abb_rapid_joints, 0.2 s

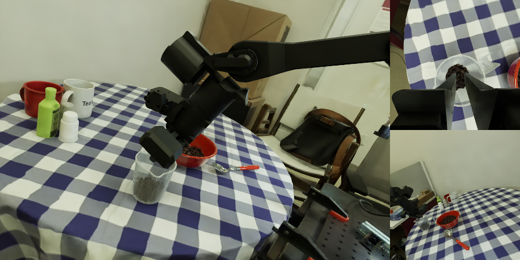R joints 8 136 111 -41 0 0, 551 79 97, 41 5 -91, 15 -99 1, 13. Camera 364 431 338, 32 -87 -38, -85 -44 29
MoveAbsJ [8.2,135.8,111.4,-40.8,0.3,-0.3], vmax, fine, tool0;
g_MoveTo 13.1;

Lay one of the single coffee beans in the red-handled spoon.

MoveAbsJ [8.2,133.4,110.3,-42.0,0.2,-0.3], vmax, fine, tool0;
g_MoveTo 14.8;
